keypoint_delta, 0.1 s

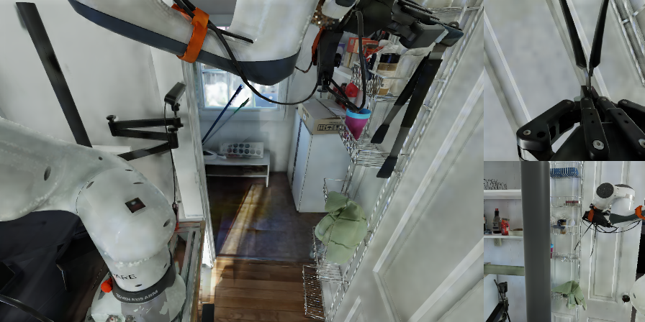R 320 10 380, 95 27 -12, 22 -37 90, 5. Camera 592, 0 53 85, 100 0 0

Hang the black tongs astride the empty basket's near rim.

R505510511502495510499498501
